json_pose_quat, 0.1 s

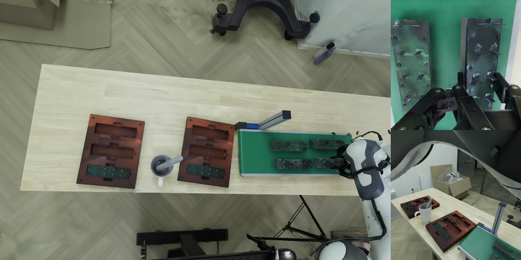R 501 -576 93, 0 0 -100, -100 3 0, 42. Camera 454 204 1004, 20 -18 -96, -3 -98 18
{"arm": {"position": [0.501, -0.576, 0.093], "rotation": [0.002, 0.697, -0.717, -0.002], "gripper": 0.042}}

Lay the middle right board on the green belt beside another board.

{"arm": {"position": [0.500, -0.574, 0.096], "rotation": [0.002, 0.697, -0.717, -0.003], "gripper": 0.003}}
